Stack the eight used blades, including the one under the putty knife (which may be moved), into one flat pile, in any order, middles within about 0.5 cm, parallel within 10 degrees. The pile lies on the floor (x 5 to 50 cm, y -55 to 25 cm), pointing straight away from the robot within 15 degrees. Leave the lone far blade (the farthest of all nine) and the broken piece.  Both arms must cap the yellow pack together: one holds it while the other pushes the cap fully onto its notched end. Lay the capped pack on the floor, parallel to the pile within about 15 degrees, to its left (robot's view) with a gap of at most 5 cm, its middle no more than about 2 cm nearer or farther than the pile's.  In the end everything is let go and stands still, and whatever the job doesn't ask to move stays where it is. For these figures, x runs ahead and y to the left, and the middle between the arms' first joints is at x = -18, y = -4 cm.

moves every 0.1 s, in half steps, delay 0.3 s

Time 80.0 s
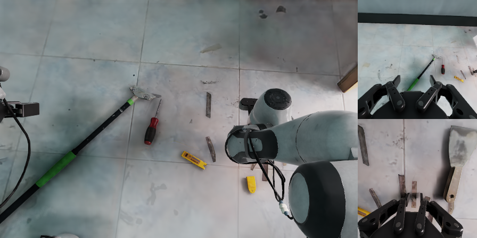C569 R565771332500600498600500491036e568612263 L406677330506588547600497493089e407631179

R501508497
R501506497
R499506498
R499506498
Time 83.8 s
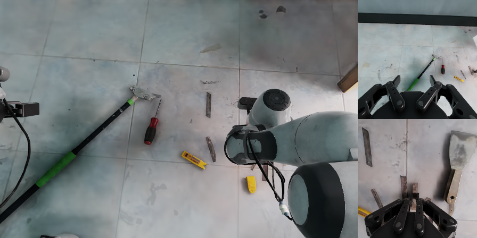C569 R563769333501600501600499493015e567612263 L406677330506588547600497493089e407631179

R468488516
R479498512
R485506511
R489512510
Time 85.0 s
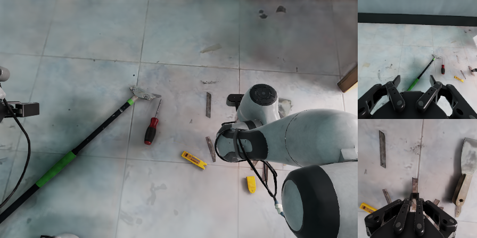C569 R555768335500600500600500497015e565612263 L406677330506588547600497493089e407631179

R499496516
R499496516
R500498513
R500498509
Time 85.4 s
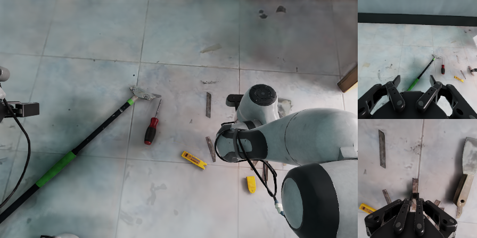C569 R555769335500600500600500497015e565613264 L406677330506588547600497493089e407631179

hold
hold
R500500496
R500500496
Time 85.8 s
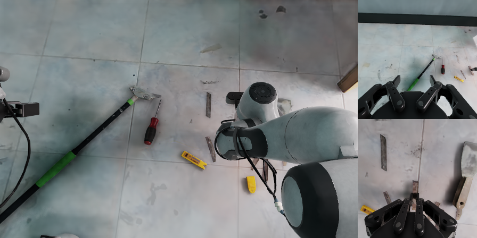C569 R555768337500600501600500497015e566613264 L406677330506588547600497493089e407631179

R500498496
hold
hold
hold
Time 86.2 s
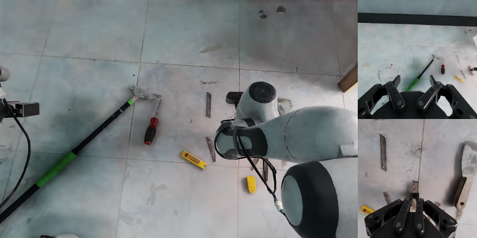C569 R555769337500600500600500496015e566613265 L406677330506588547600497493089e407631179

hold
R500498500500500500516
R500498500500500500516
R500498500500500500516
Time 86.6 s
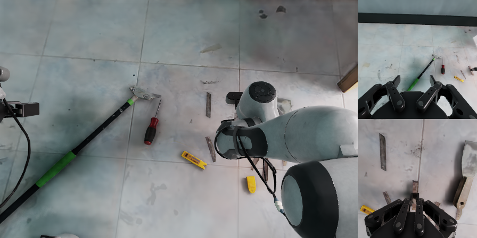C569 R555769337500600500600500496015e566613265 L406677330506588547600497493089e407631179

hold
hold
hold
hold
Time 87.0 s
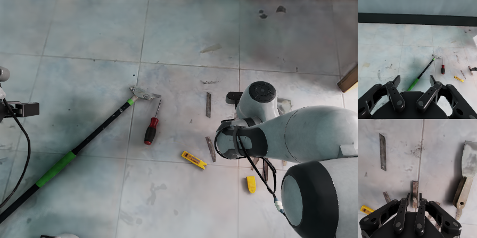C569 R555769337500600500600500496031e566613265 L406677330506588547600497493089e407631179

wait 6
R496484497
R494470496500498500500
R466462485500488500500
R441458475501480502500
R446466475501482502500
R436480464501480502500
R433490457501478502500
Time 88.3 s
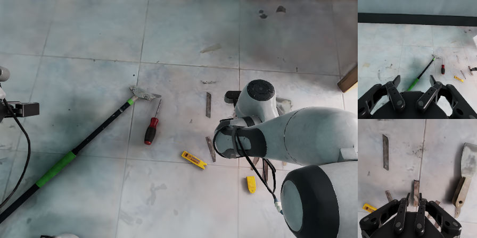C569 R553766337501600499600499499031e565612263 L406677330506588547600497493089e407631179

R426498451501474502500
R427508453502474504500
R438514459502476504500
R451518468502480504500
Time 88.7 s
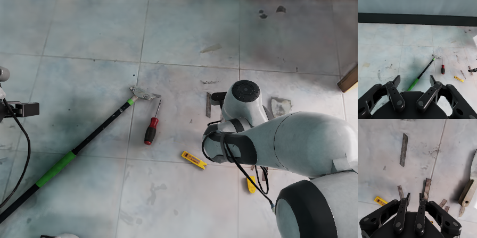C569 R543763334501600500600499509031e562610259 L406677330506588547600497493089e407631179

R466516476504484503500
R480524485504488503500
R489530492504492503500
R496536495504494503500
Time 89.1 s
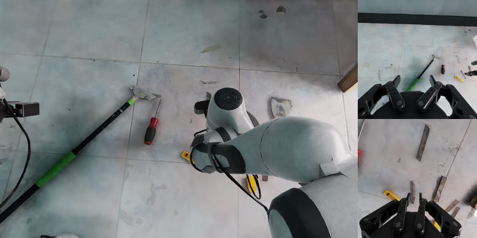C569 R533764329501600498598499519031e559610259 L406677330506588547600497493089e407631179

R496538497
R496536497
R496530497
R496524500
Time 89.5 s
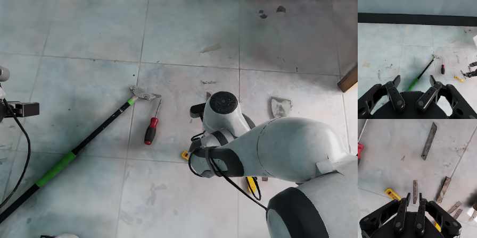C569 R531766328502600499597499523031e559611260 L406677330506588547600497493089e407631179

R496520502
R496520502
R497520504
R496520502
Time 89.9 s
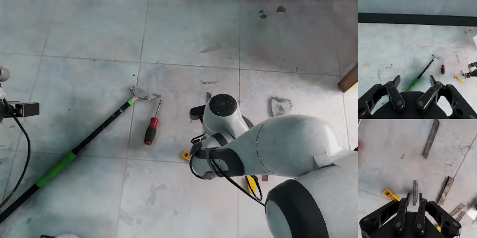C569 R531769327502600499597499524031e559612262 L406677330506588547600497493089e407631179

R496520502
R496520502
R497518504
R497518504
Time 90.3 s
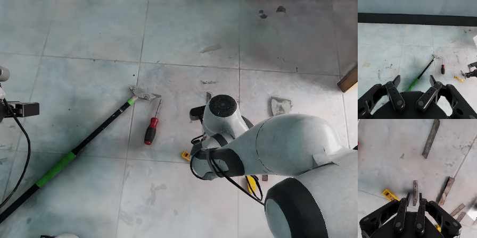C569 R531769327502600499597499524031e559612263 L406677330506588547600497493089e407631179

R497518504
R497518504
R498518501
R497514499
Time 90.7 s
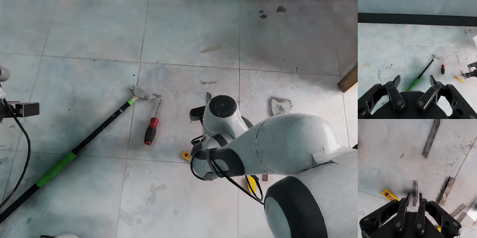C569 R531770327502600499597499524031e559612263 L406677330506588547600497493089e407631179

R499508498
hold
hold
hold
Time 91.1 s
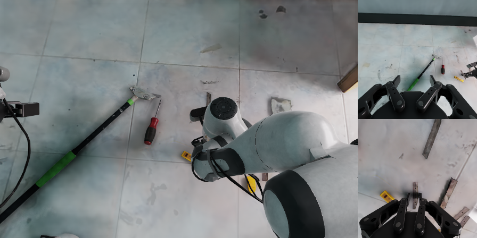C569 R531772328500600500597500524031e559613265 L406677330506588547600497493089e407631179

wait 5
R501502497500500500486
R501502497500500500486
R501502497500500500486
R504500494
R504498494
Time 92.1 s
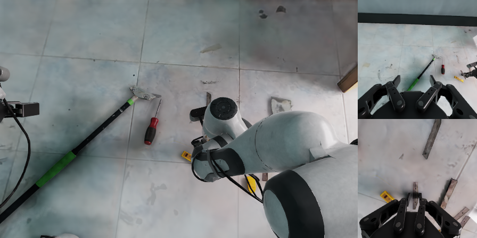C569 R530772328500600500597500524025e559613265 L406677330506588547600497493089e407631179

R504498494
R504498494
R504498494
R504498494
R504498494
R504498494
R504498494
R504498494
R504498494
R504498494
R504482494
R505466496
R526446503498508501500
R544426514500514500500
R569430529502520499500
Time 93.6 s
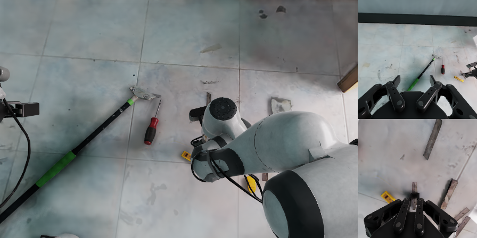C569 R530772328500600500597500524017e559613265 L406677330506588547600497493089e407631179

R584442535502522499500
R585458535503524501500
R561472526501516502500
R551484524501514502500
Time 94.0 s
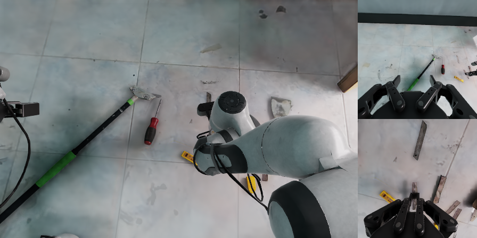C569 R537766330500600499599500515017e560611260 L406677330506588547600497493089e407631179

R543488524501512502500
R539490526501512502500
R535492527501512502500
R525492528501510502500
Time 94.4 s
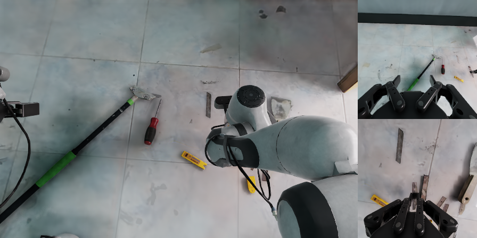C569 R548764332501600500600499505017e563610258 L406677330506588547600497493089e407631179

R516498528501508502500
R507504528501506502500
R502508528502506504500
R501512530
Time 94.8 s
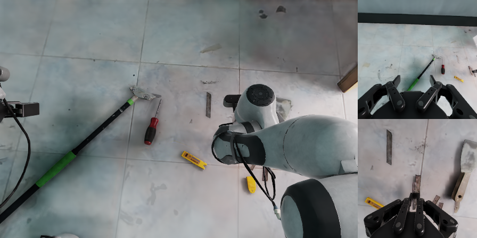C569 R554764333501600500600499499017e564610259 L406677330506588547600497493089e407631179

R502514532
R500514533
R499512534
R497508535
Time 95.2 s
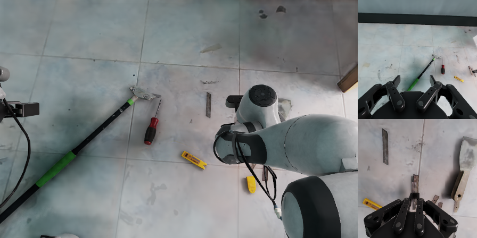C569 R555766333501600499600499497017e564610259 L406677330506588547600497493089e407631179

R497502535
R499500534
R498498532
R498496532
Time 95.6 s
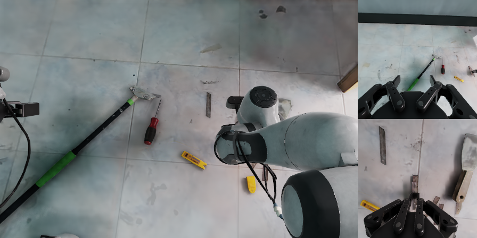C569 R555768333500600499600500497017e565611261 L406677330506588547600497493089e407631179

R498498528
R498500519
R500502509
hold
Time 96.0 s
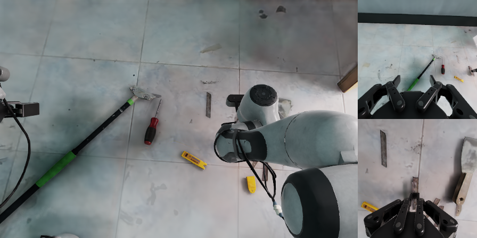C569 R555767335500600500600500496017e565612262 L406677330506588547600497493089e407631179

hold
R503498496
R501498497
R501498497
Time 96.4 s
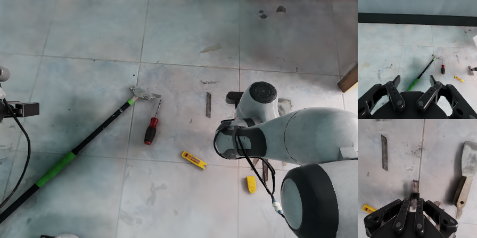C569 R554768337500600500600501496017e565612264 L406677330506588547600497493089e407631179

R501498497
R501498497
R501498497
R501498497
R501498497
R501498497
R501498497
R501498497
R501498497
R501498497
R501498497
R501498497
R501498497
R503498496
R503498496
R503498496
R501496497
R501496497
R501496497
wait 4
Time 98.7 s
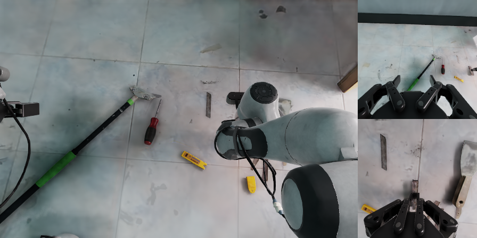C569 R555768337500600500600500496017e565612263 L406677330506588547600497493089e407631179

hold
hold
R499502503500500500514
R499502503500500500514
R499502503500500500514
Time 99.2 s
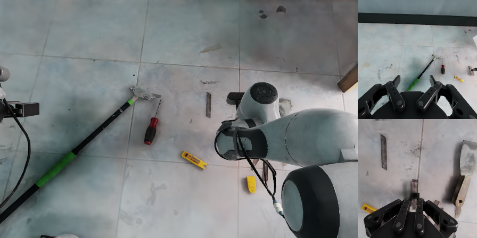C569 R555767336500600501600500496017e565612263 L406677330506588547600497493089e407631179

hold
hold
hold
hold
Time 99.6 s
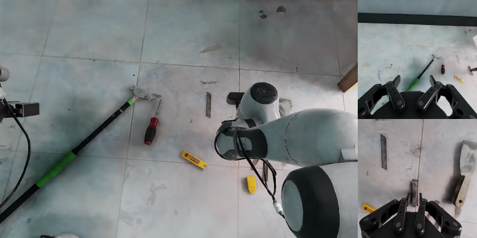C569 R555767336500600501600500496031e565612263 L406677330506588547600497493089e407631179

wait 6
R502488499
R504474494
R521468470498504501500
R538462446
R535468443
R541474425498506501500
R543478415498506501500
R545484410498508501500
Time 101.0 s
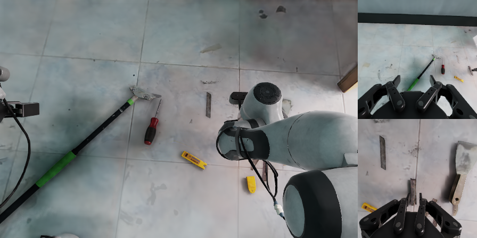C569 R558765335500600501600500495031e565611260 L406677330506588547600497493089e407631179

R553486406500508500500
R555488407501508502500
R555488411503508501500
R551498420503506501500
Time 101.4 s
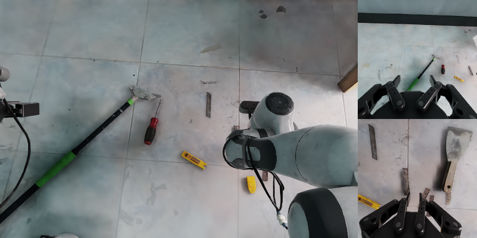C569 R564764325501600499600499492031e565608253 L406677330506588547600497493089e407631179

R542504431503506501500
R534510442
R523508456
R515512471
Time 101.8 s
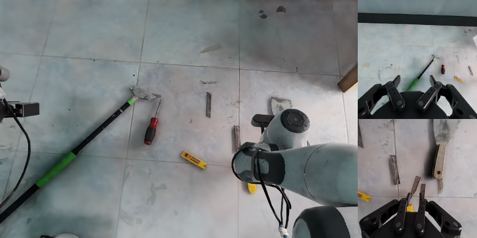C569 R572764314501600499599499488031e565606247 L406677330506588547600497493089e407631179

R509516482
R506518488
R506522490
R505522491
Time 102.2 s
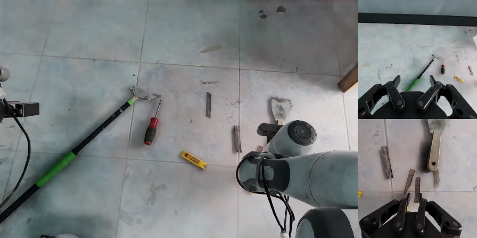C569 R575767308501600499599499487031e566606246 L406677330506588547600497493089e407631179

R505522493
R505518493
R506516495
R506514495
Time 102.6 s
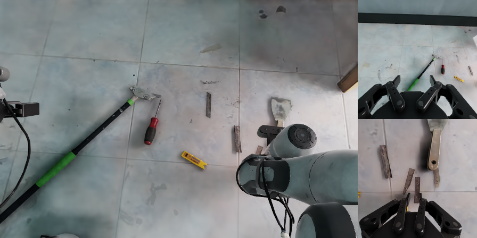C569 R575768308501600500599499486031e566606247 L406677330506588547600497493089e407631179

R507512497
R505512497
R505512497
R505512497
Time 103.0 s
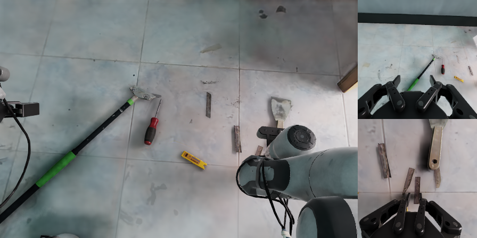C569 R575770307500600500599500487031e567607249 L406677330506588547600497493089e407631179

R505512497
R505512497
R505512497
R504512498
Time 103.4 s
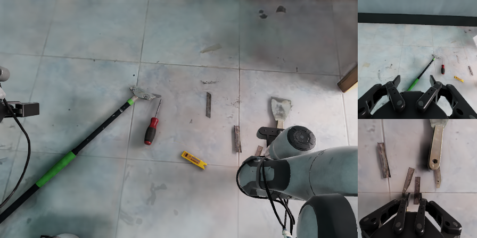C569 R576770307500600500599500487031e567607250 L406677330506588547600497493089e407631179

R504512498
R504510498
R504508498
R504508498
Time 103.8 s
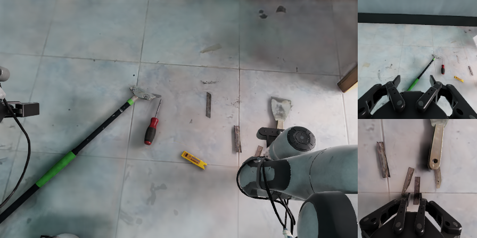C569 R576771307500600500599500488031e568607250 L406677330506588547600497493089e407631179

R504508500
R504506500
R503506501
hold
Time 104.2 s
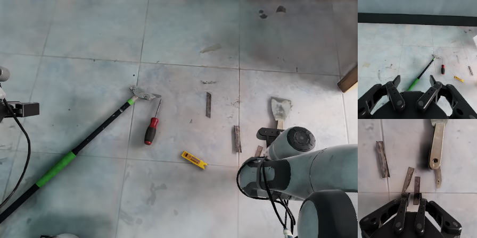C569 R576771307500600500599500487031e568607251 L406677330506588547600497493089e407631179

hold
hold
R499500503500502500486
R501500502500502500486
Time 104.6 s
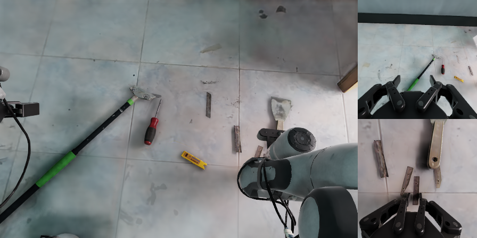C569 R576772307500600500599500487031e568608252 L406677330506588547600497493089e407631179

R501500502500500500486
hold
hold
hold
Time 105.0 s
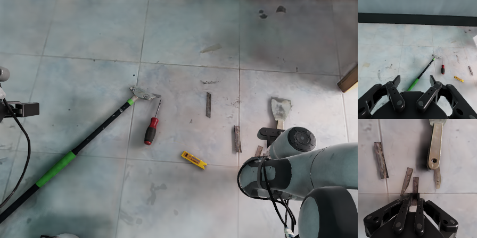C569 R576772307500600500599500486018e568608252 L406677330506588547600497493089e407631179

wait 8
R499488498
R499472498
R487452511
R475432526500498500500
R455430550503496501500
R439436567504494500500
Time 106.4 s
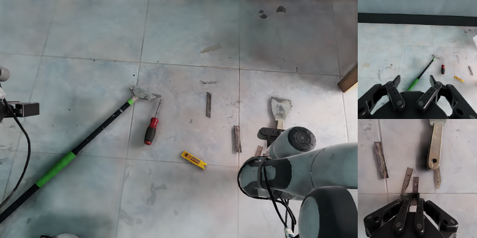C569 R576772307500600500599500486018e568607251 L406677330506588547600497493089e407631179

R433448568504494500500
R427464570503496501500
R425474571501496502500
R427482570
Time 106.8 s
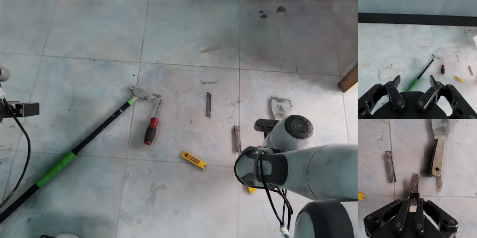C569 R573766314500600500599500490018e566606248 L406677330506588547600497493089e407631179

R434492565498498501500
R441500557
R450502548498498501500
R457502540
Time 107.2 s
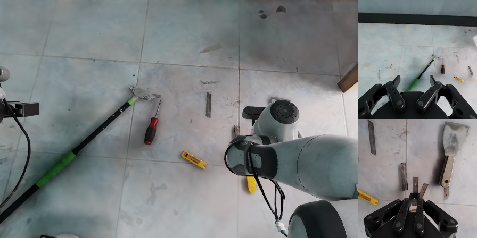C569 R564763323500600501600500493018e564607250 L406677330506588547600497493089e407631179

R466496530
R470498521
R474498515
R475500512
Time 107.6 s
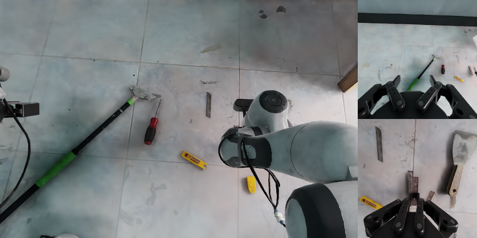C569 R559765330500600500600500494018e565609256 L406677330506588547600497493089e407631179

R477502513
R477500513
R480500514
R482500513
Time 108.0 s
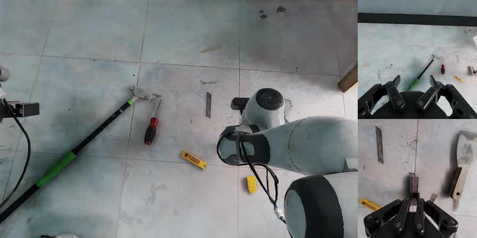C569 R557767331500600499600500495018e565610259 L406677330506588547600497493089e407631179

R484496512
R485492514
R486488513
R486486513
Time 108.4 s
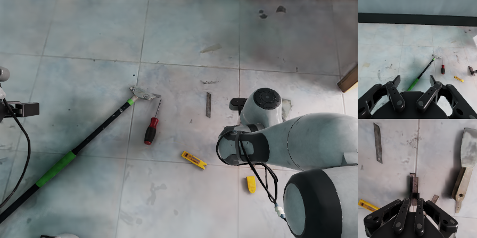C569 R557769331500600498600500495018e566611262 L406677330506588547600497493089e407631179

R486486513
R486486513
R489488510
R494490505
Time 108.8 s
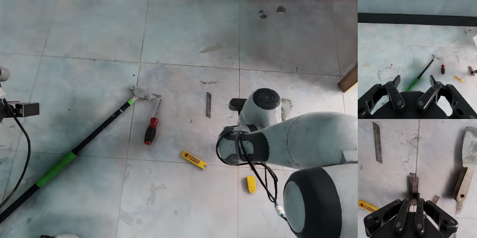C569 R556769331499600498600501495018e566612262 L406677330506588547600497493089e407631179

R499492503
R504492498
R505492497
R504492498
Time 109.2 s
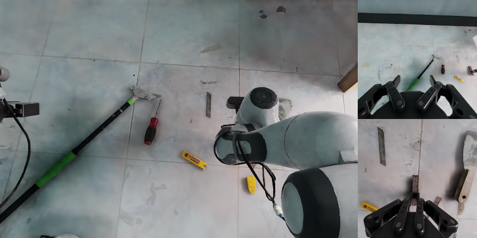C569 R554769333499600500600501494018e565612262 L406677330506588547600497493089e407631179

R503494496
R502496495
R501498493
R500500491
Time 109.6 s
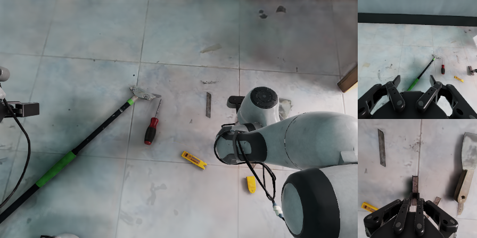C569 R555768333499600500600501494018e565612262 L406677330506588547600497493089e407631179

R500500491
R500500491
R501500493
R500500496
hold
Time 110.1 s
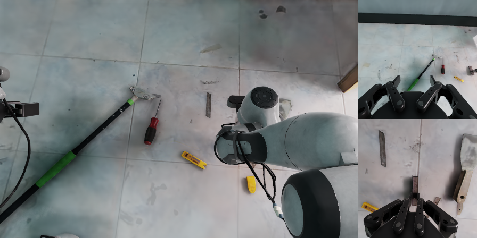C569 R555768333500600500600500494018e565611262 L406677330506588547600497493089e407631179

hold
hold
hold
R500500500
